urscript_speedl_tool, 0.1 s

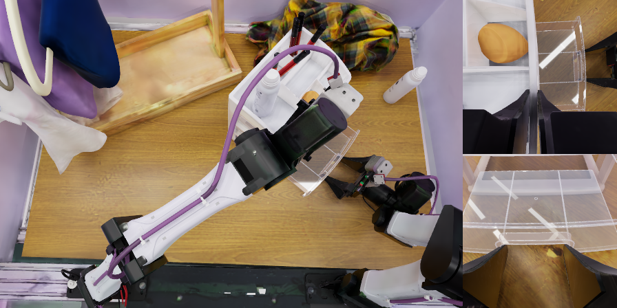R 288 800 163, -74 14 65, 66 0 75, 65. L 167 600 204, 53 63 57, 73 1 -69, 9. Camera 826, 1 97 24, 100 -1 0

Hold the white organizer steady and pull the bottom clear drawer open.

speedl(in_tool([0.000, 0.011, -0.009, -0.05, 0.03, -0.04]), a=5) # right
rq_move(23) # right
speedl(in_tool([0.000, 0.000, 0.000, 0.00, 0.00, 0.00]), a=5) # left
rq_move(255) # left
